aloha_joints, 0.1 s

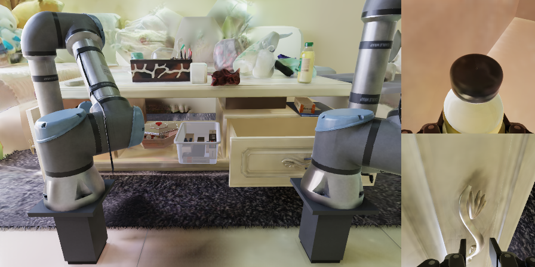R joints -131 -120 -150 -158 206 -138, 194 -375 111, 71 57 -41, -50 0 -86, 30. L joints -54 -139 -129 52 85 4, 587 582 93, 71 40 -58, 49 -87 0, 55. Camera -570 -3 493, 94 1 -33, 0 -100 -1
[-0.939, -2.429, -2.248, 0.905, 1.479, 0.062, 0.63, -2.282, -2.095, -2.620, -2.758, 3.600, -2.407, 0.34]

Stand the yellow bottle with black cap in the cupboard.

[-0.948, -2.419, -2.242, 0.885, 1.498, 0.056, 0.17, -2.282, -2.095, -2.620, -2.758, 3.600, -2.407, 0.34]
